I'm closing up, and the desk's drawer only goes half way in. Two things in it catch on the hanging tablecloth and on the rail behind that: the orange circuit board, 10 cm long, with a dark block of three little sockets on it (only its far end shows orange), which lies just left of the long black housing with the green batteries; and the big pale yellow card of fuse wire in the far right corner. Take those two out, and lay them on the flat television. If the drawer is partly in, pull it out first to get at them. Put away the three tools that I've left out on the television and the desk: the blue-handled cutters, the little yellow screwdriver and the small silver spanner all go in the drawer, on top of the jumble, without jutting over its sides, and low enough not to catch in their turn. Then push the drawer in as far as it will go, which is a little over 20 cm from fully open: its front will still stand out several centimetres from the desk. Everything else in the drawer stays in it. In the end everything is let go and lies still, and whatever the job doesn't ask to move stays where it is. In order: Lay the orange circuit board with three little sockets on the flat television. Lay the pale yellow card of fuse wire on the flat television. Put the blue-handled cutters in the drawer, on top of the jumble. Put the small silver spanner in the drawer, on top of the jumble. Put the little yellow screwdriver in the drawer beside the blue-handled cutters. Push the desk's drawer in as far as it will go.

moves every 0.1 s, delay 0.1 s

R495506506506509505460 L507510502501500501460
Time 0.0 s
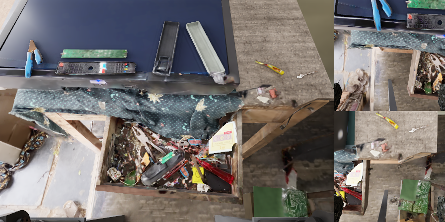C564 R585565305501590544600498501094 L409563302504589546600495500094

R491513511512519509460 L514520504503499502460
R478529505516527515460 L530538500502502502462
R468533501521531518475 L542545497503503502482
R464539495522533520484 L549550495503505501490
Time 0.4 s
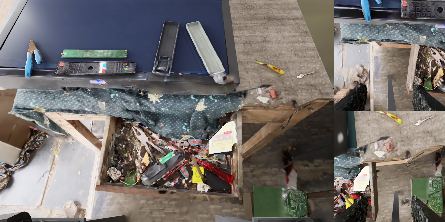C564 R579576304500589546599507487040 L416574300506591541600496496042

R466540496522535521500 L550553496503504501500
R467541499521537522500 L551554498503504500500
R467540500521538523500 L553555499503504499500
R465539501522538526500 L555554499503505497500
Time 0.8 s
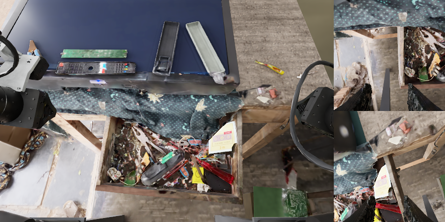C564 R565597296498583555590525465030 L434596294509594534598497482037

R464537502524539528500 L557555499503505496500
R459536503524538532500 L559558499502506496500
R454534504524536536500 L561561498501507497500
R450537502521531536500 L561561496500507497500
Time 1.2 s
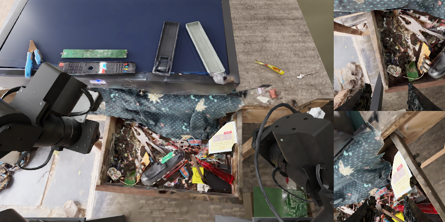C564 R550617290497576565573546450030 L452617289512595527595496470037

R447543500517526534500 L561561494499507497500
R461548499512518524500 L554559492498507498500
R472549499509511516500 L548557489497507500500
R489536501507507508500 L533543490497506501500
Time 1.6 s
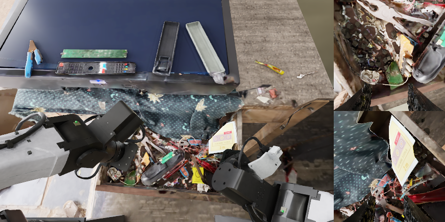C564 R539640284498573569559556442030 L468639284512598518591497458037

R498525501505503502500 L521531491497504501500
R500509503504502501500 L512513498499501500500
R505502502503502498500 L508504501
R504498502503502498500 L505500502
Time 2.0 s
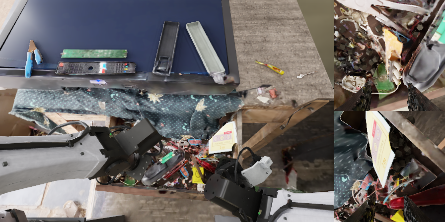C564 R539651283499573568557556440030 L473649280510599514588498453037

R506498502503501497500 L505499501
R506498502503501497500 L505499501
R506498502503501497500 L504499501
R506498501502501497500 L504499501
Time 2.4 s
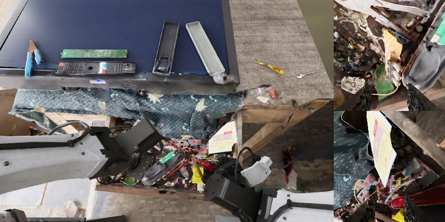C564 R539650283499573569556557441030 L473649281510598514588498453037

R507498501502501496500 L504499501
R506499501502501496500 L504499501
R505499500501501497500 L503499500
R504500499
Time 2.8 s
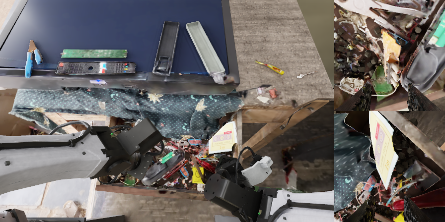C564 R539650283500571570556558441030 L474649281510598514589497454037

R503501499
R503501499
R502502498
R502501499
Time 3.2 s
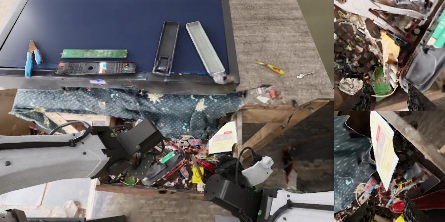C564 R540650283501571571557558442030 L475649281511598515589497454037

hold
hold
hold
hold
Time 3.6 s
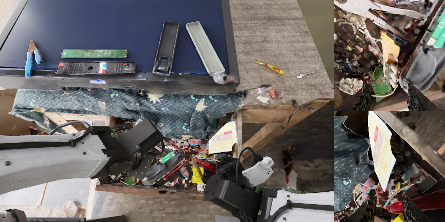C564 R540650283501571570558557441030 L475649281511598515589497454037

hold
R492500506501499504500 L505506504501501499500
R485500512502497507500 L510512508502502497500
R484504515502497508500 L510520509502502497500
R483506518502496508500 L510523510503503497500
R484507518502496508500 L508522510503503497500
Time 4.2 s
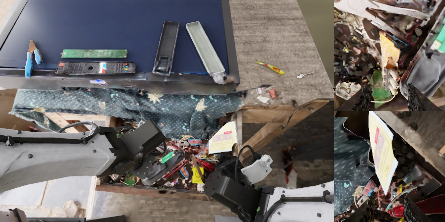C564 R540651285501571571556558441030 L475653281510599514589498454037

R484506518502496508500 L507521508503503498500
R484506519502496508500 L505518508502502498500
R483506519502496507500 L504517507502502498500
R483507520502496506500 L504516507502502498500
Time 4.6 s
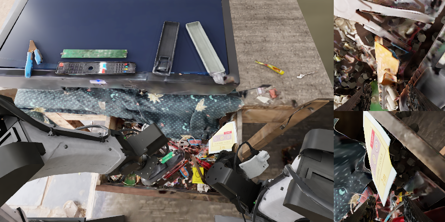C564 R541656289501571570555558440030 L476661282510599514588498453037

R482508522502496506500 L504515507502502498500
R484508521502496506500 L502514507
R487509518502497505500 L501512506501501499500
R487505513502497504500 L502508505
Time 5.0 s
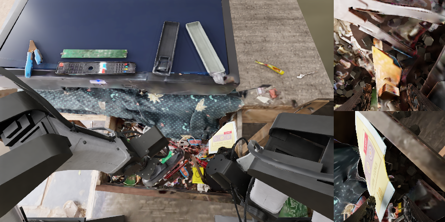C564 R541660293502572569555557439030 L476666283509599514588499452037

R488501509502497504500 L501505503
R487498508502497505500 L502502502
R489498507501497505500 L502502502
R489498506501497504500 L502502502
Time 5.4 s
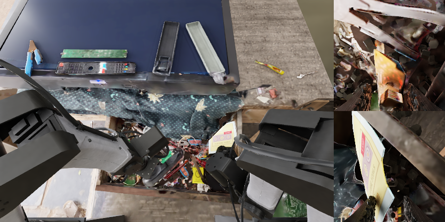C564 R541661294502572569555557439030 L476667283508599514588499453037

R490498506501497504500 L501502501
R489498506501497504470 L501502501500501498463
R489498506501497504470 L501502501500501498463
R491500504500498503488 L500502500500501499479
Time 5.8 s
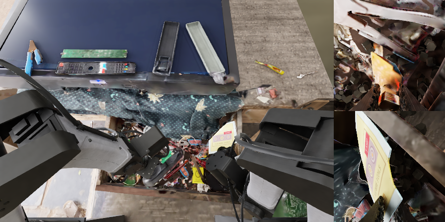C564 R540661295501571570554558440013 L477667284509598514588499452021

R492500503500498502488 L499502500500501499479
R492500503500498502488 L499501500500501499479
R500497495497499499490 L495494497498501501490
R507494487494500495490 L490487494497501504490
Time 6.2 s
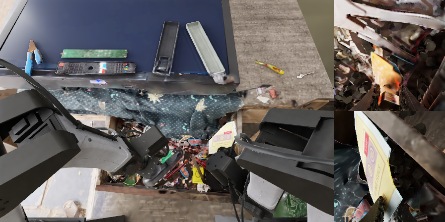C564 R540661295501571570554558440013 L477667284510599514588498452021

R510487481493500492490 L487477493496501505490
R516483476492500488489 L485467492495501506490
R517473474491500485494 L481450494495501506490
R523470471488501481500 L478438495495501506490
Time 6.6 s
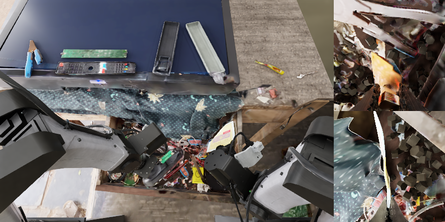C564 R537653294499572570554559440002 L475662283509599512587498451021

R506451486494502490500 L480430500497500504490
R491440498499502496500 L483429503498500503490
R489450502502502499499 L488444503499500502490
R491463502502501500499 L491458502499500502490
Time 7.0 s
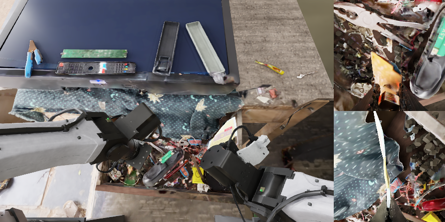C564 R533636292498573568555558440002 L474643287511598514587497451021

R500483499 L490476496498500503490
R502490499501502498499 L491484494498500503490
R501492500 L492486495
R500491501 L494486496
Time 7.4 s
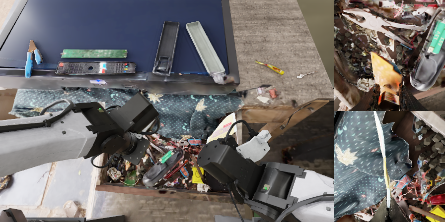C564 R532632292499574568556557440002 L473639288511598514587497451021

R499490502503502501499 L495486497
R498490502503502501499 L495486497
R498491502503501501499 L496488498
R499494501 L497492498
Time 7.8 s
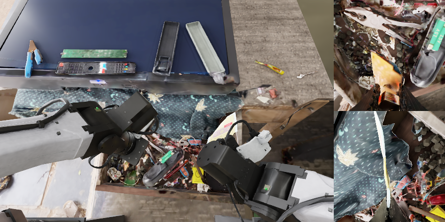C564 R532630292499573569556557440002 L472636287511598514587497451021

R501497501 L496498498
R501500500 L497501498
hold
hold
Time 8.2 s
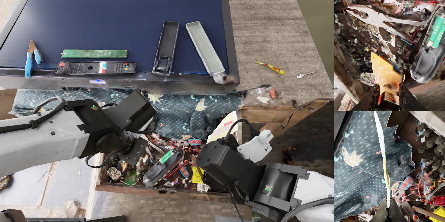C564 R532629293500572570555558440002 L471635287510599513587498451021

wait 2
R495483501500499501499 L494485504501499500490
R491466502500498503499 L487471507502498499490
R483438503501496505499 L477447513503497498490
R480423503500495506499 L469431515504497498490
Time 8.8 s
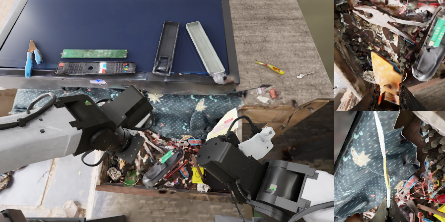C564 R530622294497570571553561442002 L469630289510598514588498453021

R480420501498493503499 L464424513503498499490
R482425499496491501499 L461425508501500501490
R474438509495489500499 L459433511499500502490
R466448520495488500499 L458438516498500502490
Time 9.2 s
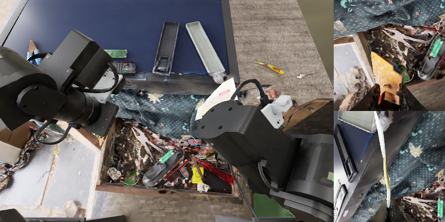C564 R521591298486565575547571447002 L459603298514596525591497460021

R453472540496488501499 L461453533499500501490
R445493554496488502499 L465465547500501500490
R438508563497487504499 L473489562499501500490
R430505569500486508499 L480503572500502499490
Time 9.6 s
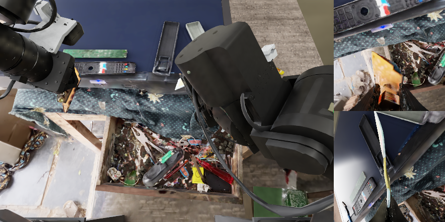C564 R508580310481567572549570448002 L445584311512594532594499467021

R425498573503486512499 L485509578502502497490
R424493575505486514499 L487509583505501496490
R425493576505486515499 L487506588508501495490
R426495576505486514499 L488505592510500494490
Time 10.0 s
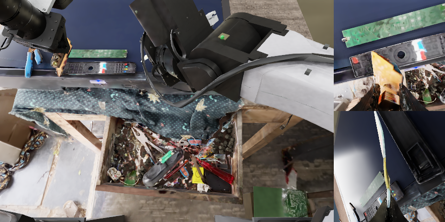C564 R489582332472566569548572451002 L436584334511594532596498471021

R432503571504487513499 L489508591510500494490
R438510565504488511499 L489511587509500495490
R452526551502490508499 L493526568504501496490
R464539540501491505499 L497541548499502497490
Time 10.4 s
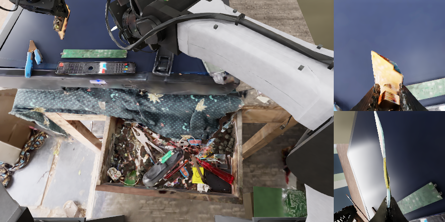C564 R469583354460559570542579457002 L429584363513589544597498475021

R475545529500493502499 L501550526494503498490
R479542526501494503499 L503548519494503498490
R484530520503495504499 L504539513496503498490
R488520516504495505499 L504530510499502498490
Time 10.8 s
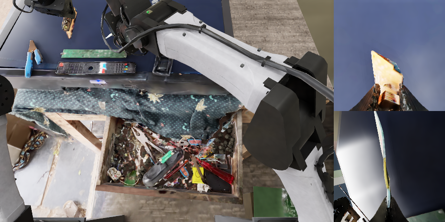C564 R463597361459562567544577455002 L428595371514590541597497475021

R491509513505495505499 L504522509
R493510511504495504499 L504516509501502498490
R494511510502495503499 L504500513505502498490
R495509509502496503499 L504500512505502498490
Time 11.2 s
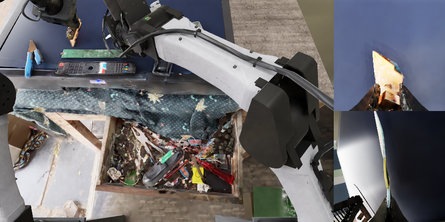C564 R462598362458560568543579457002 L428602371514592536597495475021

R495509509502496503521 L504500512505502498522
R495509509502496502521 L504500512505502498522
R496510508502496502515 L504500510504502498519
R496512505 L503502507503501499500
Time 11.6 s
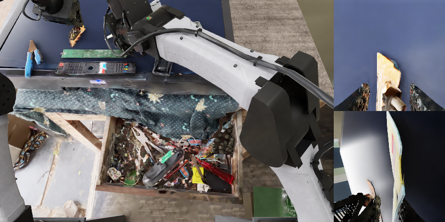C564 R462597363455558568542581459021 L428601372515591538597495474041

R496510502 L501503504
R496504500 L501505501
R502495491 L498490493
R507488481 L496477486
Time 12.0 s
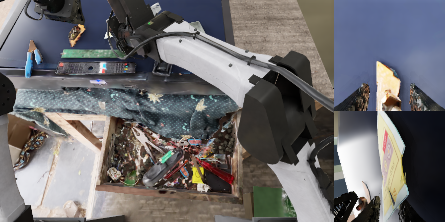C564 R461601364453558567543581460021 L429602374516590541596495474041

R512478472 L490463474497498500534
R516462466 L484452462496495500534
R527445466500502500500 L469459439490485501518
R536427468500503501500 L456469420484477502500
